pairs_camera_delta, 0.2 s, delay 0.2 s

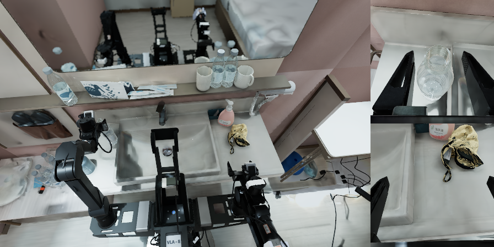R 269 197 903, -7 -61 79, 100 -2 8, 105. L -470 -13 1006, -17 -49 86, 98 -16 11, 51. Camera 1055, 0 -57 -82

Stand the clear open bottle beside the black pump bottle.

R: grip=-1 | L: position x=-1 y=-2 z=+5 rotation rx=+0.0 ry=+0.0 rz=+0.0 grip=-51
